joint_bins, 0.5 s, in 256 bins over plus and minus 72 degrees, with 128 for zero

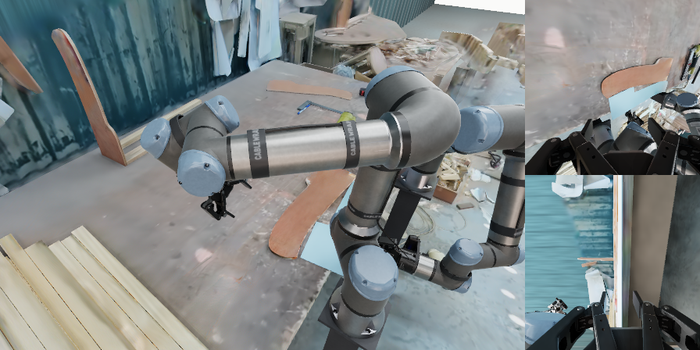R joints 42 -136 -113 -112 35 270, 65 101 6, 99 13 1, 1 0 -100, 47. L joints -52 -88 -97 -117 78 46, 367 404 286, -29 -49 -82, 0 -86 51, 88. Camera -11 869 872, 43 -64 -64, -82 -57 2

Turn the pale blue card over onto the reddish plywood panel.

125 128 127 128 125 128 0 128 128 128 128 128 128 255
